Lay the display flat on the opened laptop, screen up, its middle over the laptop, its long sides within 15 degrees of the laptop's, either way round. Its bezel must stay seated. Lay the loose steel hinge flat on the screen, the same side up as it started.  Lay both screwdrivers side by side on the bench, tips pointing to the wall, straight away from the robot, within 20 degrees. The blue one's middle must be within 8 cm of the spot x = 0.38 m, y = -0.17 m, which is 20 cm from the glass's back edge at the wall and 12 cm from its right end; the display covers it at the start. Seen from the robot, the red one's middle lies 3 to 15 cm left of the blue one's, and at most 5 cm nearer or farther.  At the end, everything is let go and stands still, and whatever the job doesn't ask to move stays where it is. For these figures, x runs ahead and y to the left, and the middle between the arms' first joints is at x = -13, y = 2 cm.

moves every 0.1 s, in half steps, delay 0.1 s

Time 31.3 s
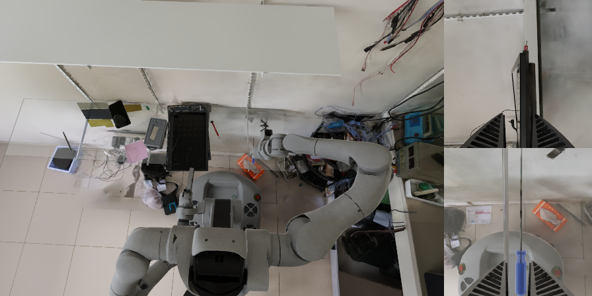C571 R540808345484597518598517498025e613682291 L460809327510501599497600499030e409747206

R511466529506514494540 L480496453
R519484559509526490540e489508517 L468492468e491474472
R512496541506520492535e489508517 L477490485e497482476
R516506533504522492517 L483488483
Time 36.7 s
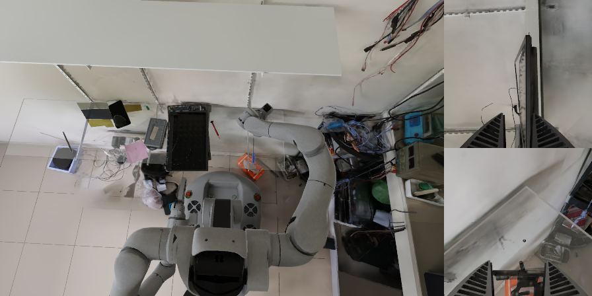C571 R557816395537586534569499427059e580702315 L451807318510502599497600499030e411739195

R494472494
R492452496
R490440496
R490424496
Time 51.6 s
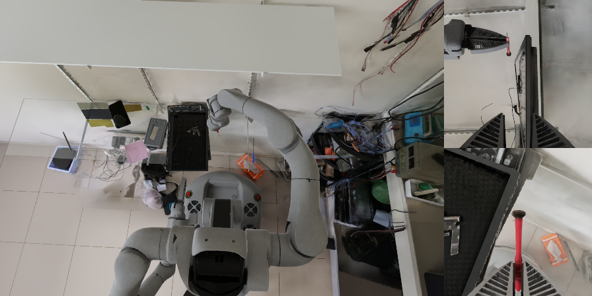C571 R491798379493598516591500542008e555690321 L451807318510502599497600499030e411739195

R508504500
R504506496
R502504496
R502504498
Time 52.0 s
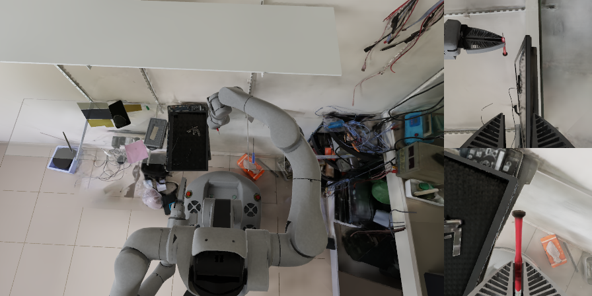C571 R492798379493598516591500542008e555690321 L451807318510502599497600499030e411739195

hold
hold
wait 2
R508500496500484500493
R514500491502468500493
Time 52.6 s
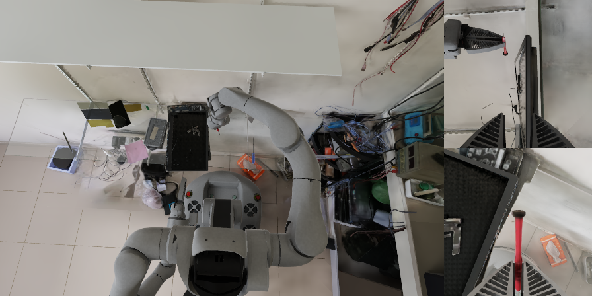C571 R493799379493598516589499546008e556690321 L451807318510502599497600499030e411739195

R515498485500462500493
R513494487500460500493
R515492487500460500493
R513492487500462500493
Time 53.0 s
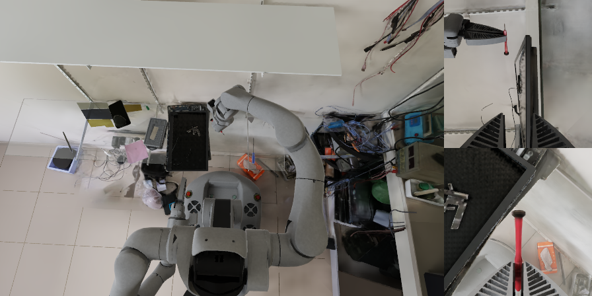C571 R497799377489598514572498570008e560688321 L451807318510502599497600499030e411739195

R513494489502462500493
R515496487502460500493
R517496487500460500493
R515494489500462500493
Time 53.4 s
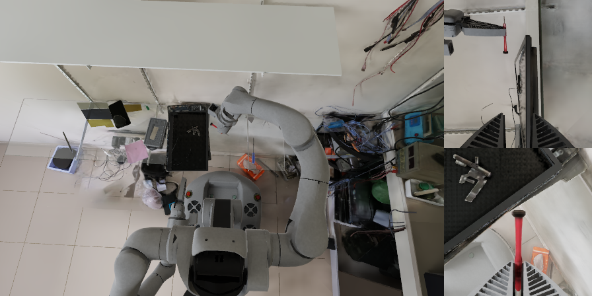C571 R501799374486598511549497587008e565684321 L451807318510502599497600499030e411739195

R514494491502462500493e530488495
R512496491502460502493e532490494
R511500485500462502493
R513498485500462502493
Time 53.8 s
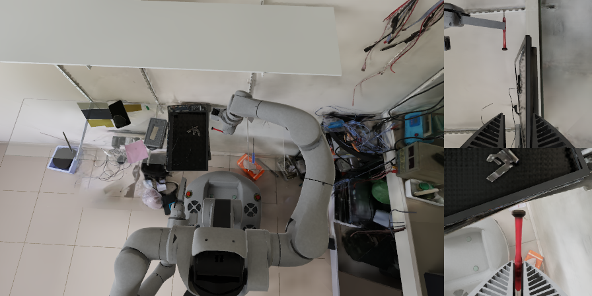C571 R505800373484598508522496597008e570682320 L451807318510502599497600499030e411739195

R511494489502460502493
R513496489502460500493
R511498487502460500493
R511498489500460502493e524496493
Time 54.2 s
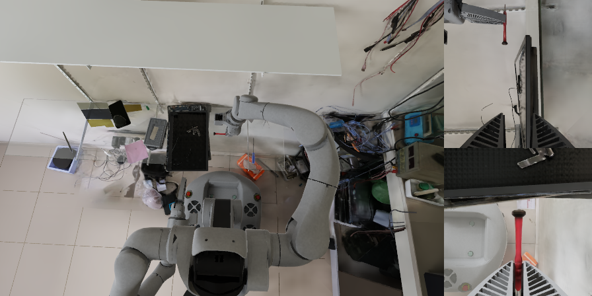C571 R508800371483598504493495600008e574679318 L451807318510502599497600499030e411739195

R513498487500460502493e524502493
R515504485500462502493
R515508481500460502493
R513504485500460502493
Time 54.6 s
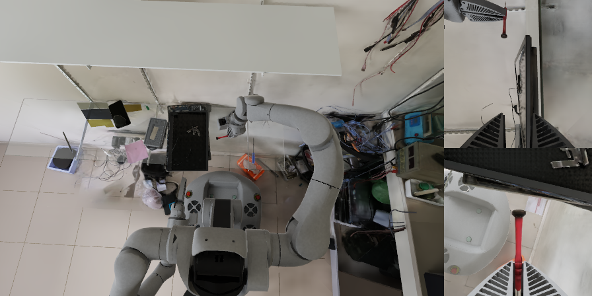C571 R511801370481598500464493593008e578679317 L451807318510502599497600499030e411739195

R513502489500460500493
R514504491500460500493
R513508487500460502493
R513512483500460502493
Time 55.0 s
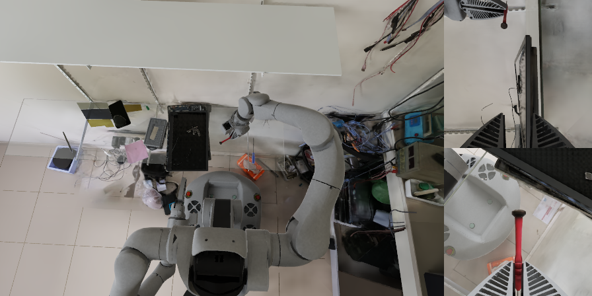C571 R514802369481598496439492579008e580680317 L451807318510502599497600499030e411739195

R515510483500460500493
R515510485498460500493e504528500
R515512483498460500493e502534500
R515514481498462502493
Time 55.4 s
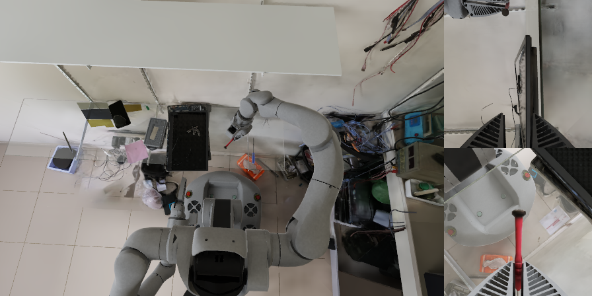C571 R517804368483598491419491558008e580684317 L451807318510502599497600499030e411739195

R513514481498460502493
R511512485498460502493
R509514484498460502493
R509514486498460502493
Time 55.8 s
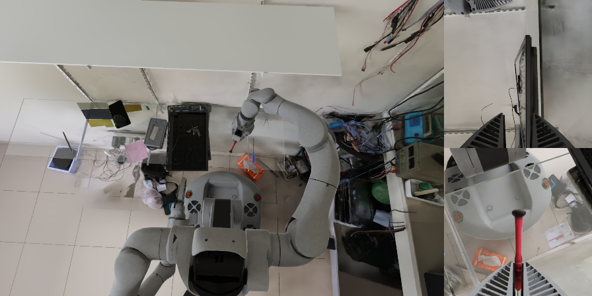C571 R520806366486598487406491533008e577689317 L451807318510502599497600499030e411739195

R503516488500458502493
R502520490500458502493
R500520490498470502493e464546502
R500522490498480500493
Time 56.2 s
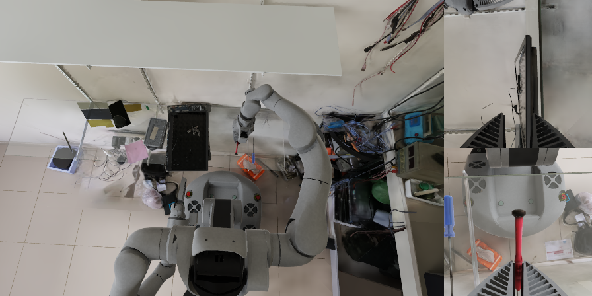C571 R520809366488598484401489507008e572695318 L451807318510502599497600499030e411739195

R504518490498490498493
R496512492
R496512496
R498512496
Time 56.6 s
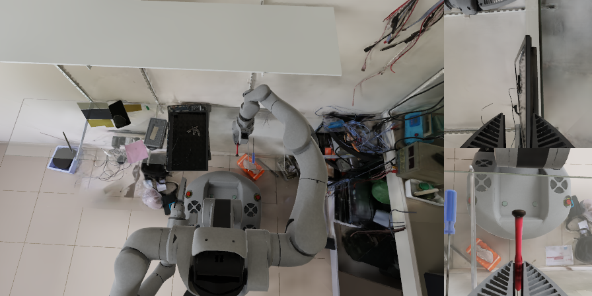C571 R521812366490598483401490503008e569700318 L451807318510502599497600499030e411739195

R498512496
R498510496
R498510496
R498508496
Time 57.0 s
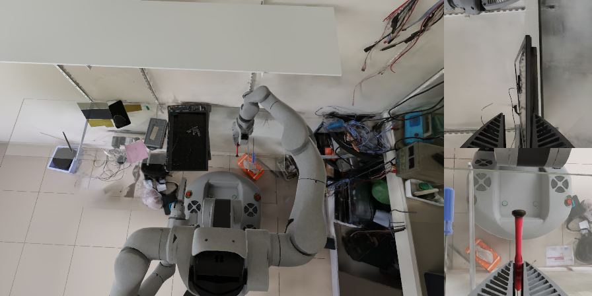C571 R521814366490598483401490503008e568701318 L451807318510502599497600499030e411739195

R496504496498498502517
R496502496498498502517
R498502496500498500514
hold
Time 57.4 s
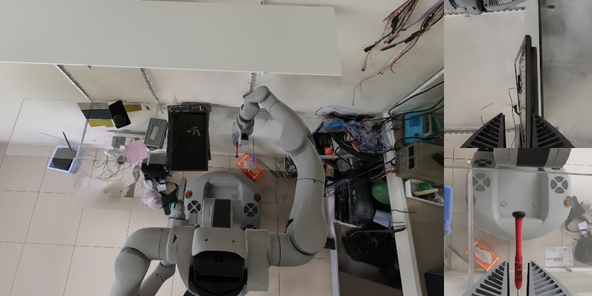C571 R520815365489598482401489502022e567703318 L451807318510502599497600499030e411739195

hold
R502496504
R502498504
hold
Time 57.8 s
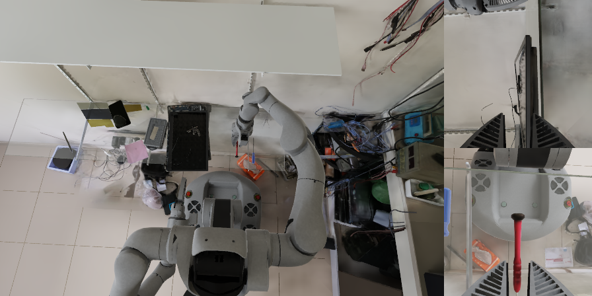C571 R520815365489598483401489502023e568702318 L451807318510502599497600499030e411739195

hold
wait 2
R500488500
R502476502
R504444504500502500527
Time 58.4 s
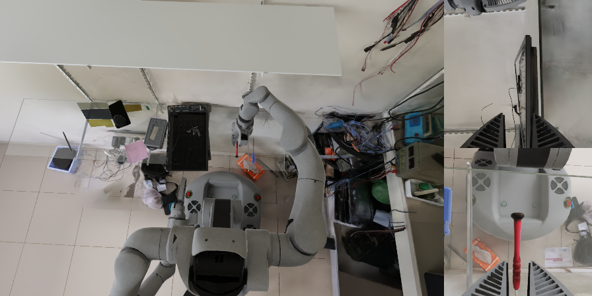C571 R520813365489598483401489501023e569699318 L451807318510502599497600499030e411739195

R504418502500502500527
R530404497500502500524
R553402485502500500513
R540440492502502500506
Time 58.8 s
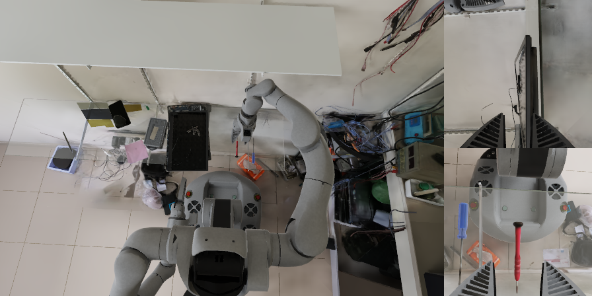C571 R525796362489598482401489501058e575690318 L451807318510502599497600499030e411739195

R514476503e520492493
R504498502e504510498
R502504498
R502504498
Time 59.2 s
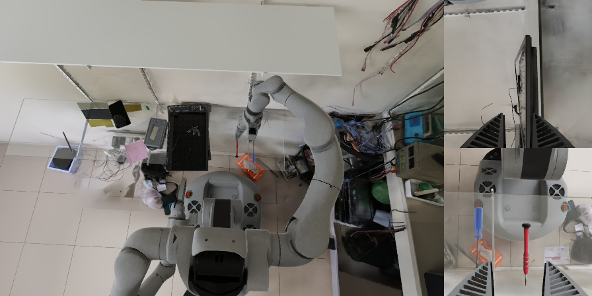C571 R526793363489598483401489502059e580685317 L451807318510502599497600499030e411739195

R502504498
hold
hold
hold
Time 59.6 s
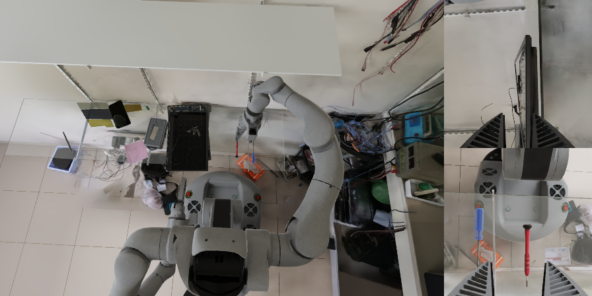C571 R527793363489598482401489502059e580685317 L451807318510502599497600499030e411739195

hold
hold
hold
hold
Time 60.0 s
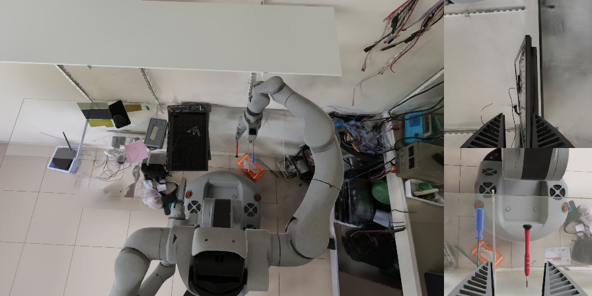C571 R527793363489598482401489502059e580686317 L451807318510502599497600499030e411739195

hold
hold
hold
hold
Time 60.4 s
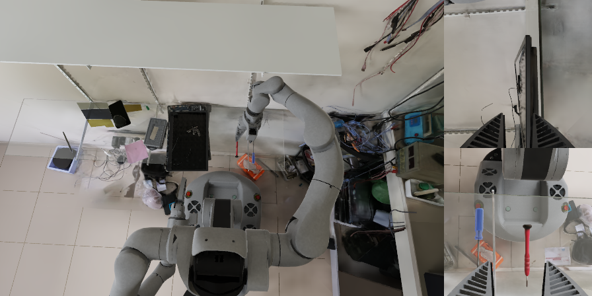C571 R527793363489598482401489502059e580686317 L451807318510502599497600499030e411739195

hold
hold
hold
hold
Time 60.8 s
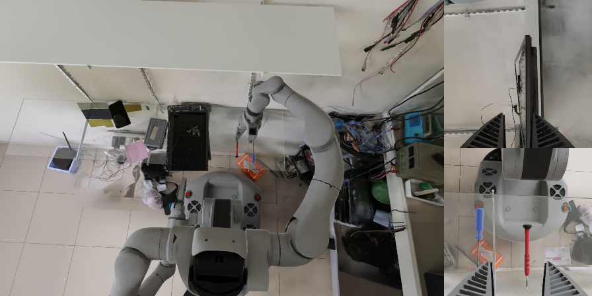C571 R527793363489598482401489502059e580686317 L451807318510502599497600499030e411739195

done
